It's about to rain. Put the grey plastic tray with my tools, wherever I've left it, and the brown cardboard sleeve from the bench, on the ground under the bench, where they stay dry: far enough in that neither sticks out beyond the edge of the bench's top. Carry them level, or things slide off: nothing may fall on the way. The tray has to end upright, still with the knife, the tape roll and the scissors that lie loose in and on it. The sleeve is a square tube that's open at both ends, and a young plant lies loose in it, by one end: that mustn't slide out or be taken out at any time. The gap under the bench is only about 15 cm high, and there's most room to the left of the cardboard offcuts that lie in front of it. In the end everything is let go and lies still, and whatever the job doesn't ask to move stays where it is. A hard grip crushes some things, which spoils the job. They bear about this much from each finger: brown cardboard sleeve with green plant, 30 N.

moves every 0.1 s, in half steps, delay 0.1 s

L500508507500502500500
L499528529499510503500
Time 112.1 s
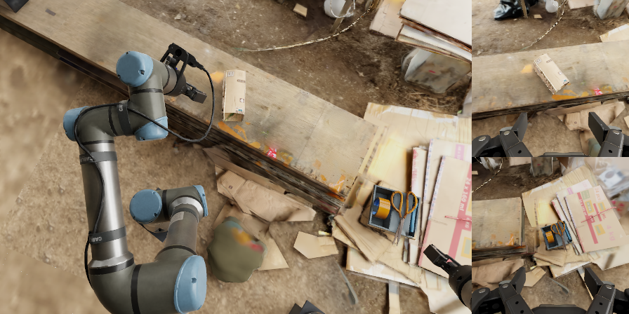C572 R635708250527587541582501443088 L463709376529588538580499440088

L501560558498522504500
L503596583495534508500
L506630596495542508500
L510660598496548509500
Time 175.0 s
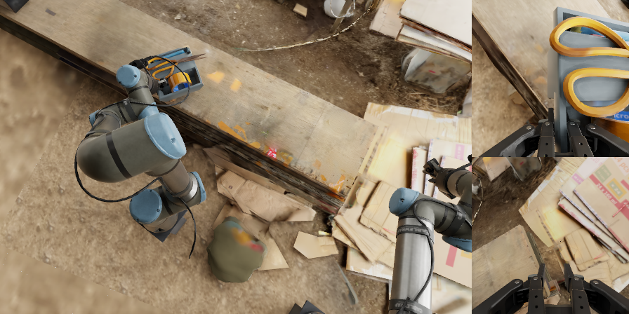C572 R657742315515591538555524420033 L406790422507591540588476540014

L266496421500452500490
L282496405500454500490
L302496395500458500490
L325496388501460502490
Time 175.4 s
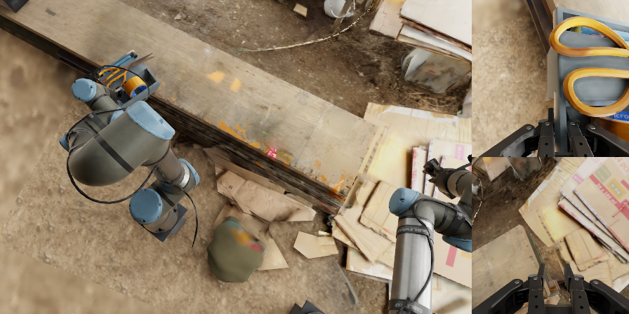C572 R657742315515591538555524420033 L364789407495591540572476565014

L349498387501464502490
L372496391503468501490
L394496403502472499490
L420498418500478500490
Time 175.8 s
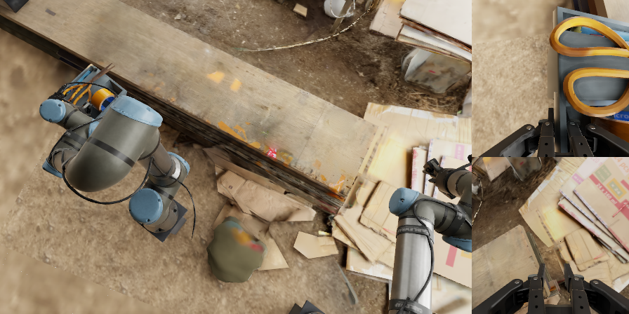C572 R657742315515591538555524420033 L336789387485591539556475579014

L444498438500484500490
L467498462500490500490
L488498484
hold
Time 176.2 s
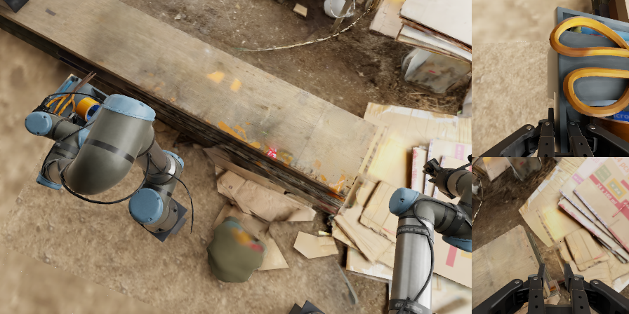C572 R657742315515591538555524420033 L327789376482591537548475584014

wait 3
L496506500
L486526504
L474556507
L467588507
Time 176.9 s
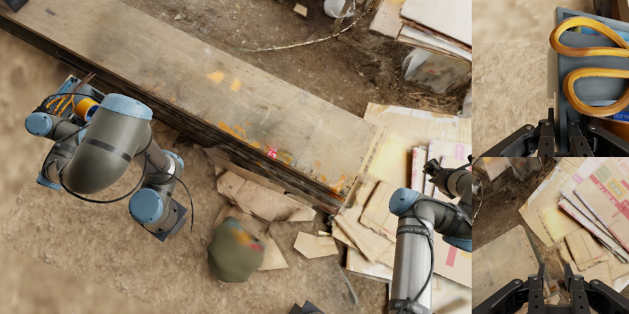C572 R657742315515591538555524420033 L325791377482591537547475585014

L464614506
L468638506
L477656505
L490666499
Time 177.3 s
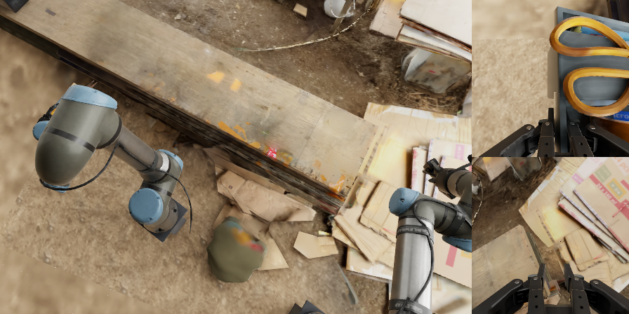C572 R657742315515591538555524420033 L319812378481591537547475585014

L506670494
L521666489
L534660486
L543644482
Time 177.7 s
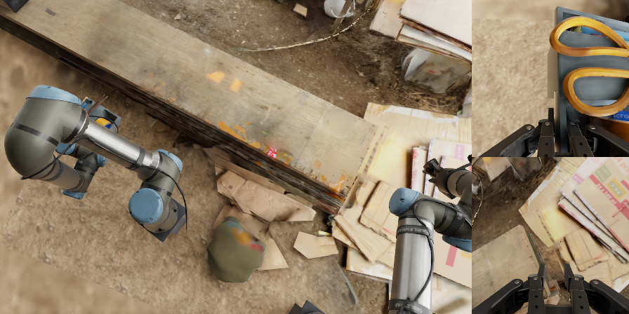C572 R657742315515591538555524420033 L320843377481591537547475585014

L548624482
L548600482
L541574486
L529546489
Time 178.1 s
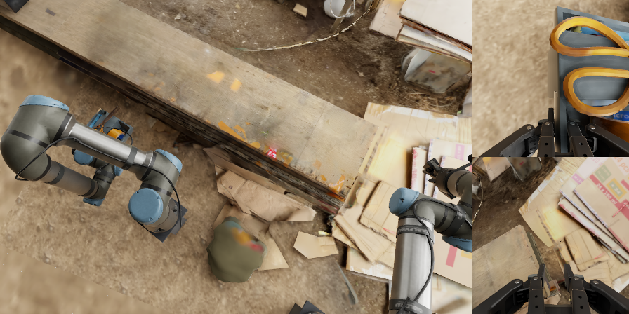C572 R657742315515591538555524420033 L328864374481591537547475585014

L514520496
L504506500
hold
hold
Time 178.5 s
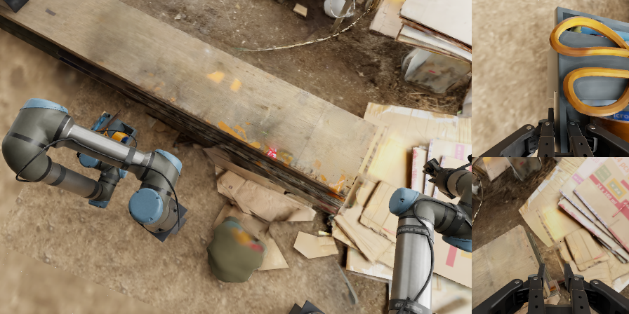C572 R657742315515591538555524420033 L330868373481591537547475585014

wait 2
L506502513
L517506546
L534510592497502499490
L556514635
L576512662
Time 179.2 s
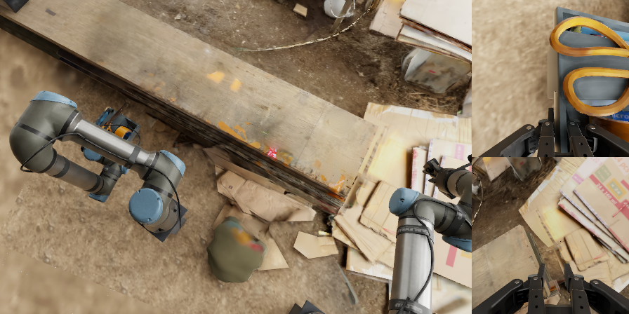C572 R657742315515591538555524420033 L333869380482591537547475585014

L593506671
L602502658
L597500628501498502490
L567498583
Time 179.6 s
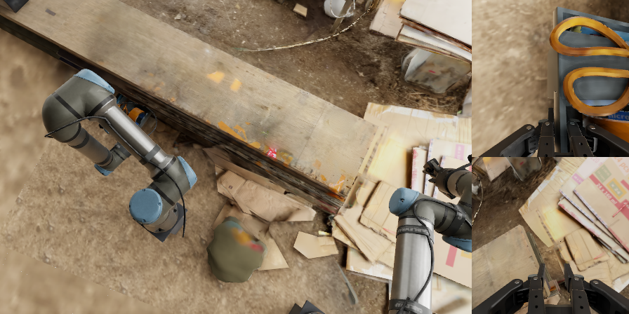C572 R657742315515591538555524420033 L351871413482591536548476584014

L531498537
L505500508
hold
hold
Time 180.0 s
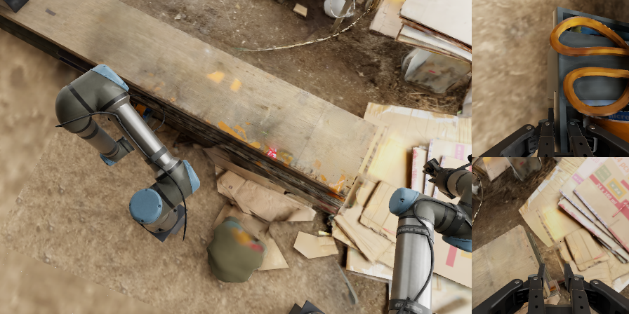C572 R657742315515591538555524420033 L357871421482591536547476585014

hold
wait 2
L500506500
L500514500
L500518500
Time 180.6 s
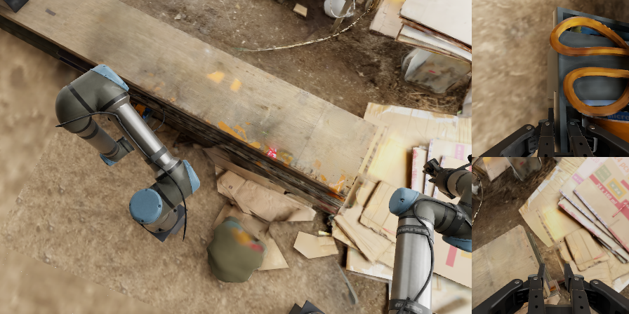C572 R657742315515591538555524420033 L357871421481591536547476585014

L500518500
L500514500
L500512500
L500506500502500499519
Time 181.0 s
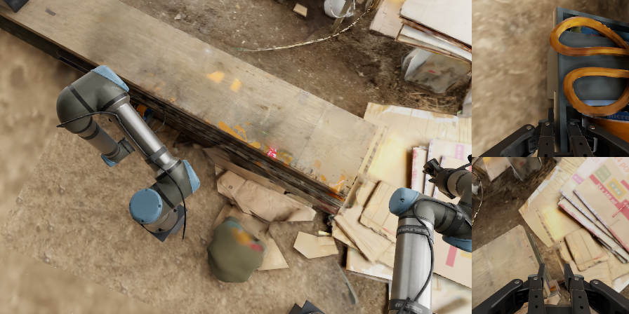C572 R657742315515591538555524420033 L357874421481591537547476585014

L502502499502500499519
L502502499500500500519
L501502497498500501508
hold
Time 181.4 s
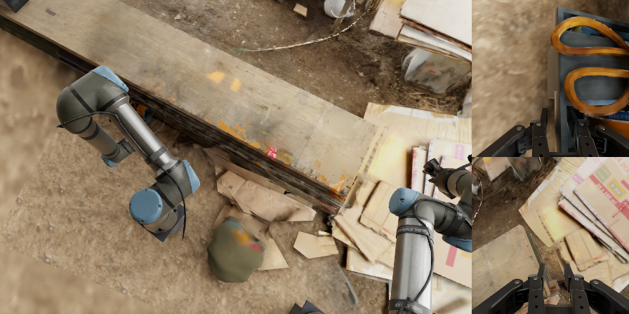C572 R657742315515591538555524420033 L357874421481591537547475585032

hold
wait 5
L501490494
L505478490
L505476492
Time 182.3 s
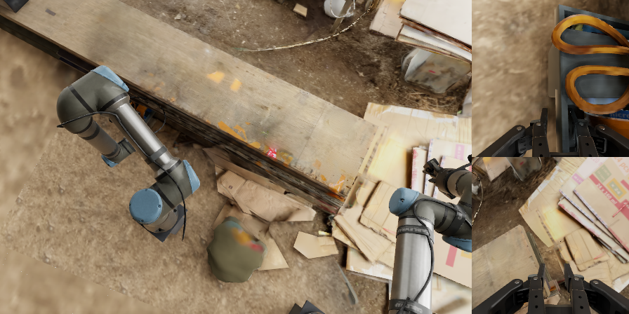C572 R657742315515591538555524420033 L358874420481591537547476585032

L502474496
L501472494
L504466491
L503474493
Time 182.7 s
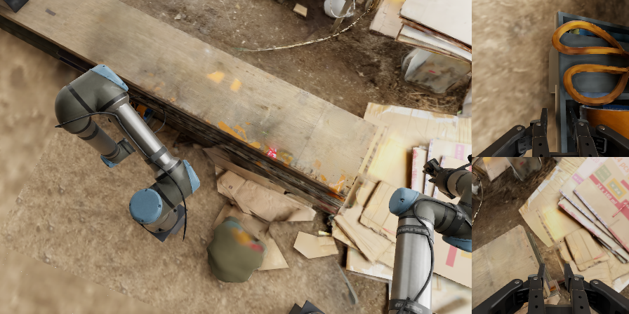C572 R657742315515591538555524420033 L358869418481591536547476585032

L503474493
L503472493
L504466491
L501474494
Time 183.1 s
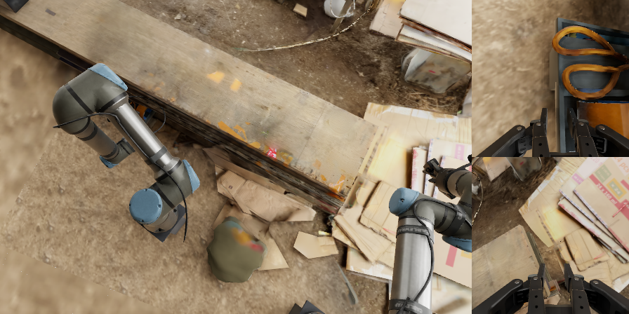C572 R657742315515591538555524420033 L359866417481591536547476585032

L503472493
L503472493
L503474493
L499486498
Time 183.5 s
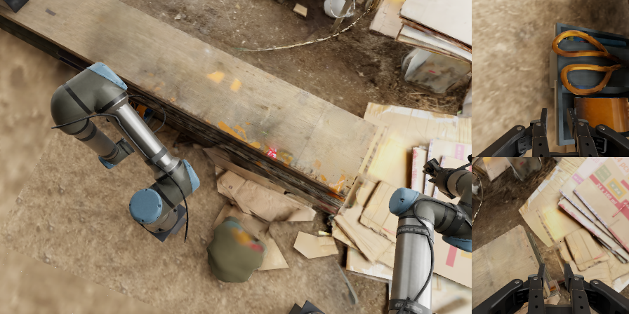C572 R657742315515591538555524420033 L360861415481591536547476585032

L499494503
L499496503
L499496503
L499496503
L498496504
L499496503
hold
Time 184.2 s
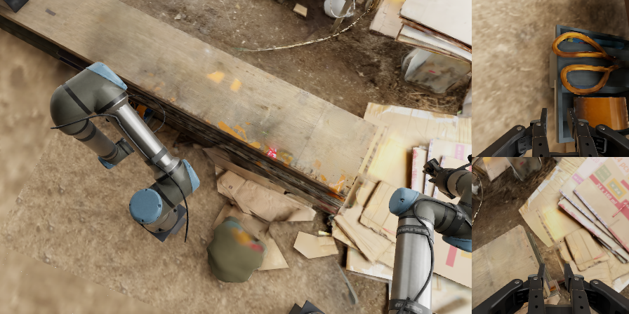C572 R657742315515591538555524420033 L360860414481591537547476585032

hold
hold
hold
L493500497504502495468
L489500493507502493468
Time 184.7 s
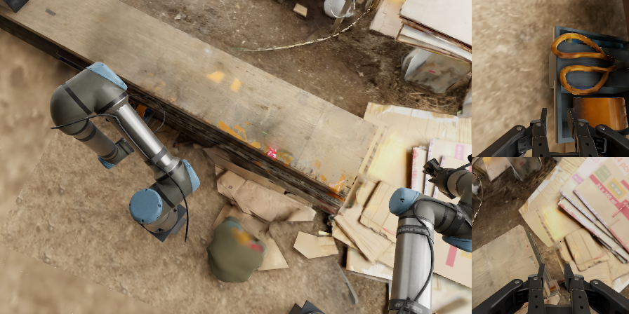C572 R657742315515591538555524420033 L360859415481591537547476585032

L480502487511504488471
L478504483513504487487
L477506482513506487500
L476506484514506484500
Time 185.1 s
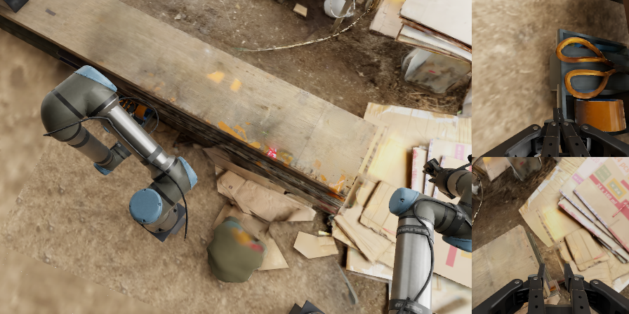C572 R657742315515591538555524420033 L357859413489589544547466581000

L477508486515506483500
L481508488512504485500
L486514500515504486500
L486518509517506482500
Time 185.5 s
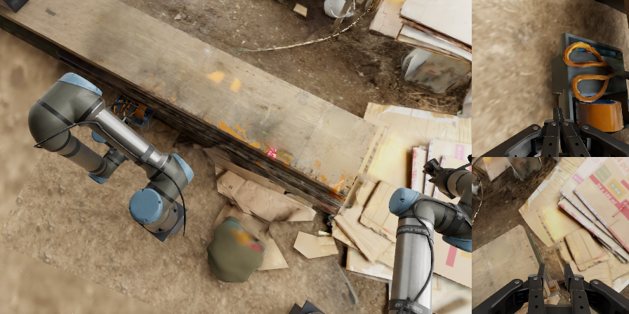C572 R657742315515591538555524420033 L353860411497586552546455576000

L484524515521508477500
L485522514521508477500
L485524514521508477500
L485524514521508477500
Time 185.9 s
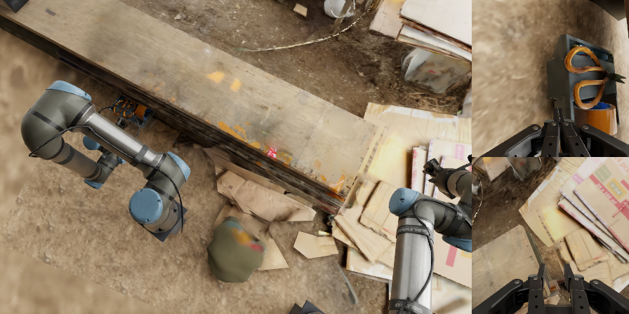C572 R657742315515591538555524420033 L350863414512577563543439567000

L485524514521508477500
L485522514521508477500
L485522514521506477500
L485522514522506479500
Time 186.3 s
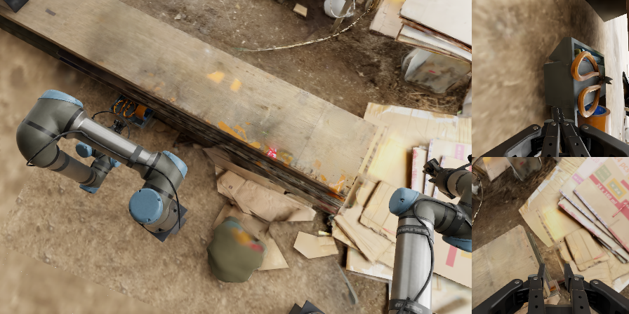C572 R657742315515591538555524420033 L347867417525565572536425555000

L485522514522506479500
L484522512522508479500
L485522514521508477500
L485522514521508477500
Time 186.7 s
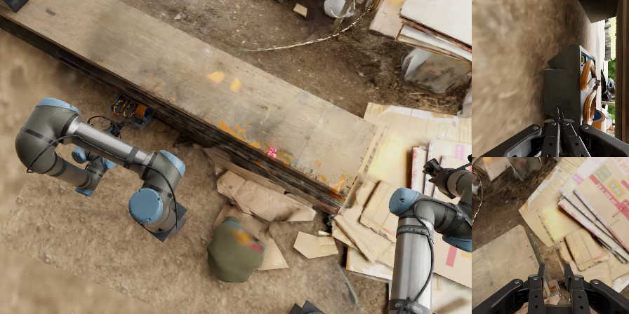C572 R657742315515591538555524420033 L344870419537550579527414542000

L488520515518506479500
L491518515517506482500
L503512519510504489500
L510508524504502495500
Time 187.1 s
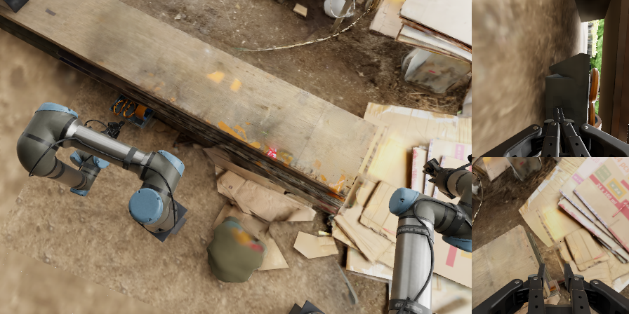C572 R657742315515591538555524420033 L342873423545536582518407531000

L517504527
L516504525
L516502525
L519504526
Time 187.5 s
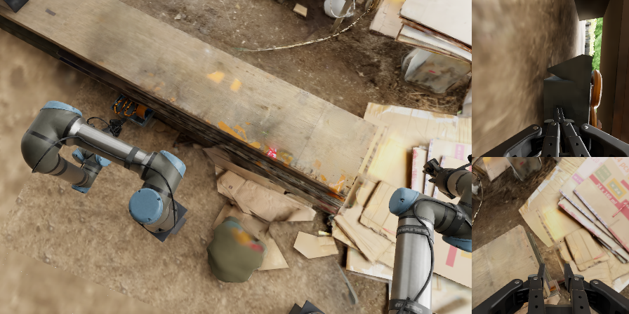C572 R657742315515591538555524420033 L344873427546535582517406530000

L518504529
L519504526
L517504527
L519504526
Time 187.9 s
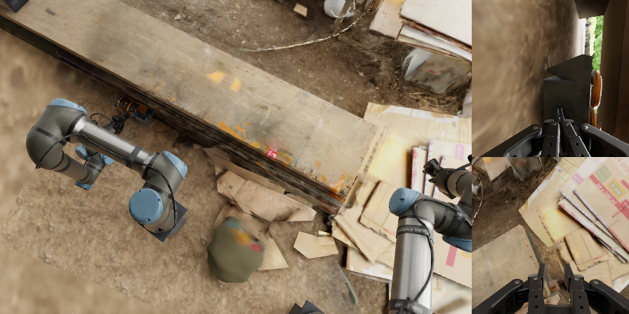C572 R657742315515591538555524420033 L347873432546535582517406530000

L518504529
L519504526
L517504527
L519504526
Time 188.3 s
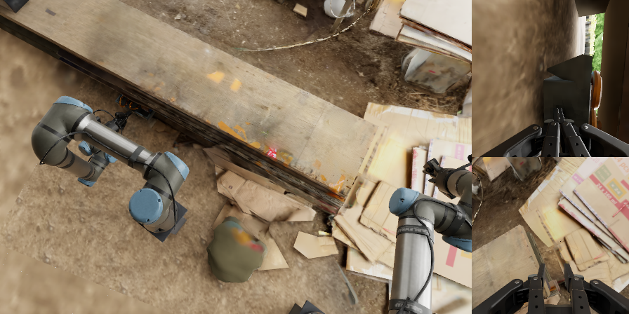C572 R657742315515591538555524420033 L350873438546535582517406530000

L517502527
L519504526
L519504526
L519504526
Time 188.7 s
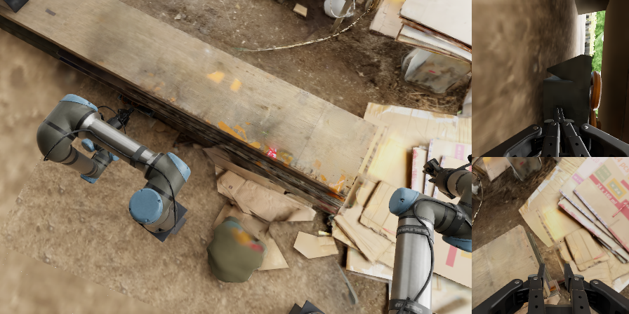C572 R657742315515591538555524420033 L353873443546535582517406530000

L517504527
L516504525
L519504526
L519504526
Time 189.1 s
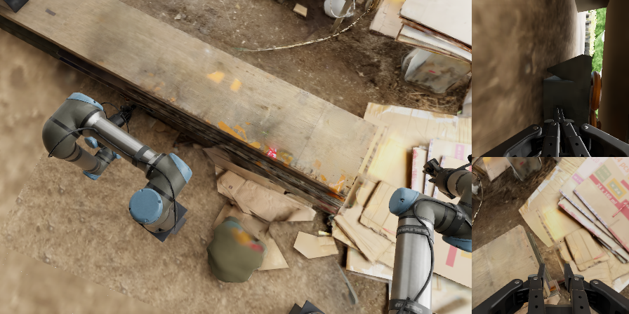C572 R657742315515591538555524420033 L355873448546534582517406530000

L519506526
L515506524
L512506516
L511504514
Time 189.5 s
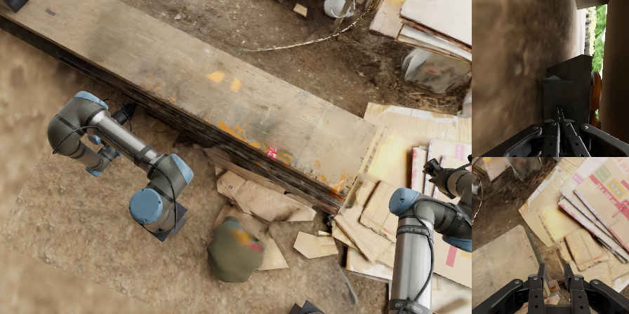C572 R657742315515591538555524420033 L358873453546534582517406530000

L511504514
L512504516
L511506514
L510506512
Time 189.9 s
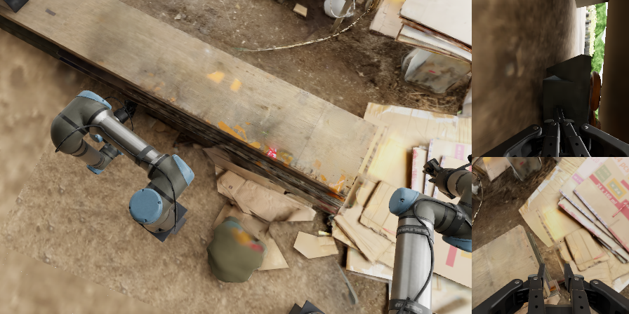C572 R657742315515591538555524420033 L360873455546534582517406530000

L509506514
L509504511
L507504507
L506504506
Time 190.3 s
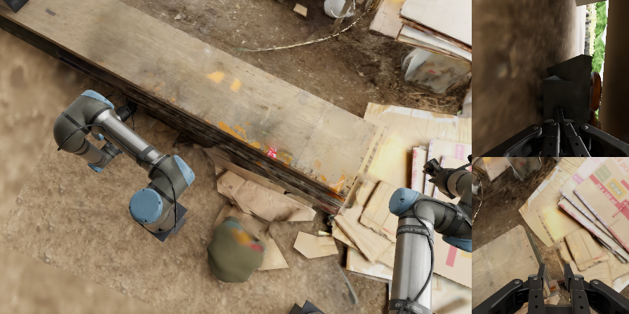C572 R657742315515591538555524420033 L361873458546534582517406530000

L506506506
L507506507
L506506506
L506504506
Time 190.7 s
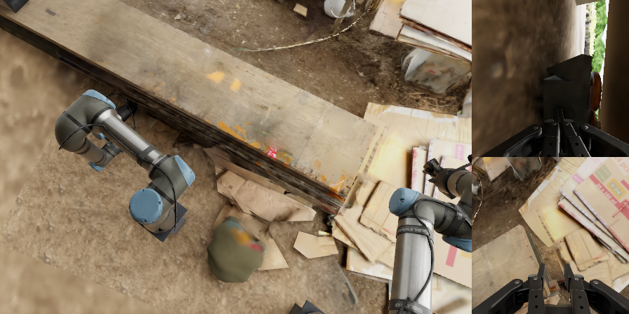C572 R657742315515591538555524420033 L362873459546534582517406530000

L505504504
L505506504
L504506502
L505506504
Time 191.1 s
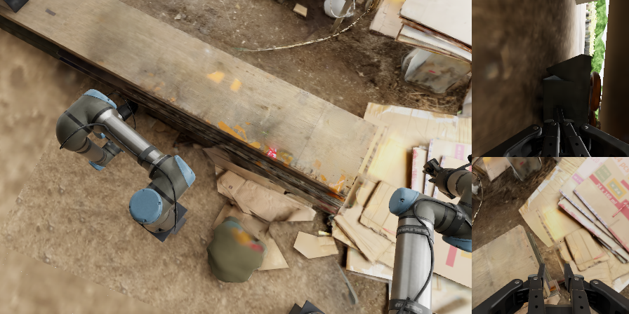C572 R657742315515591538555524420033 L363873460546534582517406530000

L505504504
L504504502
L500500496500500500526
L497496492500500500526
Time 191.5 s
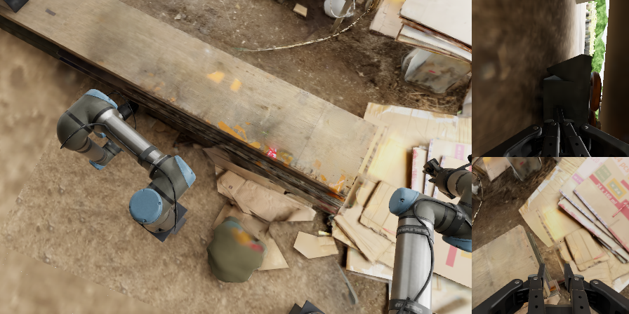C572 R657742315515591538555524420033 L363873461546534582517406530002

L497496492500500500524
L496496498500500500511
hold
hold
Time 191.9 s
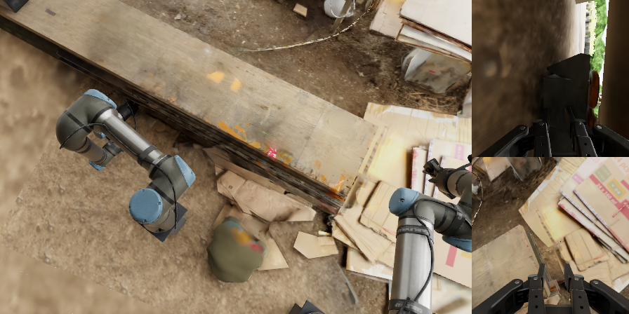C572 R657742315515591538555524420033 L363873460546534582517406530027

L492500495
L478500483
L457500466497500502500
L441498447
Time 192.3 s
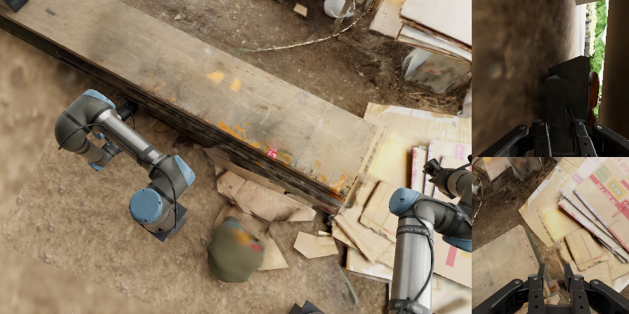C572 R657742315515591538555524420033 L361873458546535582517406530027

L433496431496498505500
L432494415
L438490405
L447484401500502500500
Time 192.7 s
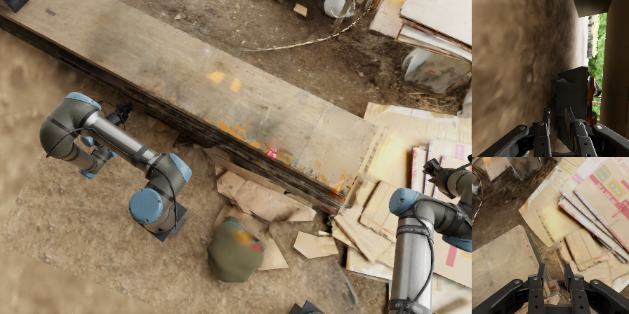C572 R657742315515591538555524420033 L349872445545537581518407532027

L460480402
L471476409503502498500
L482478422
L489480441505500497500
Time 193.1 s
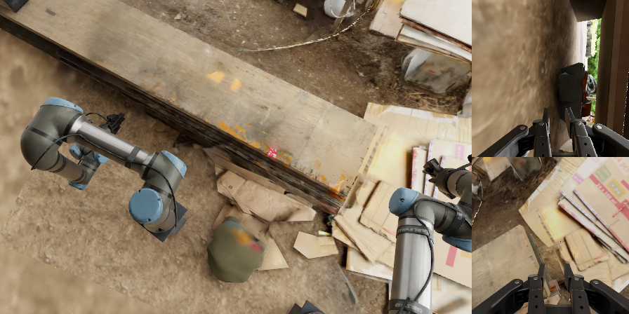C572 R657742315515591538555524420033 L342868428546536581518407531027

L494486464
L497494483
L500498496
hold
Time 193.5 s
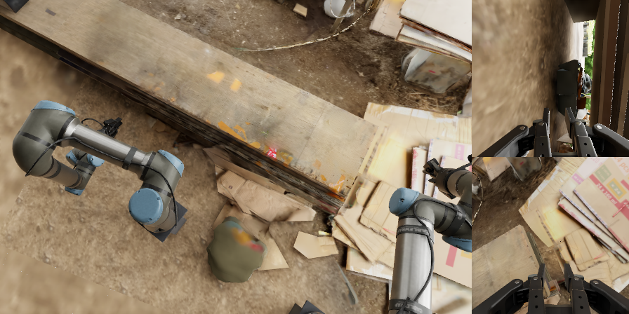C572 R657742315515591538555524420033 L341866422546534582517406530027

hold
hold
hold
hold
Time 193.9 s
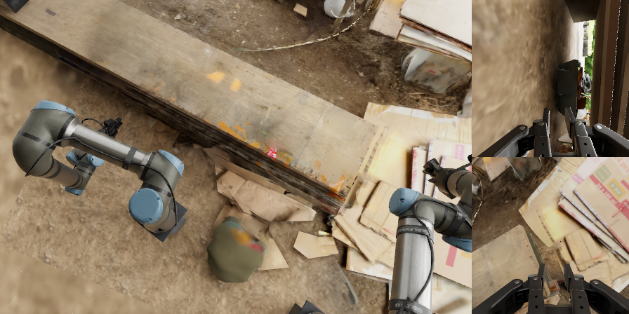C572 R657742315515591538555524420033 L341866422546534582517406530027

hold
hold
hold
hold
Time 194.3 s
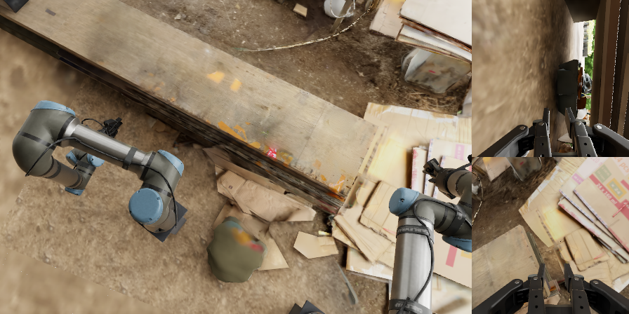C572 R657742315515591538555524420033 L341866422546534582517406530027

hold
hold
hold
hold
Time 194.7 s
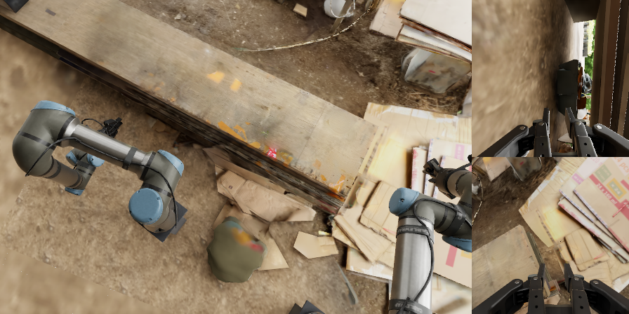C572 R657742315515591538555524420033 L341866422546534582517406530027

done
